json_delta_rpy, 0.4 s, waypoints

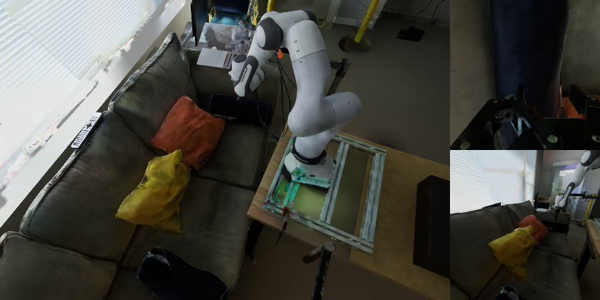R 457 -376 379, 1 -15 -99, -21 97 -15, 64. Camera 49 629 1448, 26 -49 -83, -89 -45 -1

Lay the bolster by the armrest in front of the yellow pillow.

{"arm": {"position": {"x": 13.7, "y": -20.2, "z": -70.4}, "rotation": {"roll": -2.2, "pitch": -1.5, "yaw": -0.1}, "grip": 1.00}}
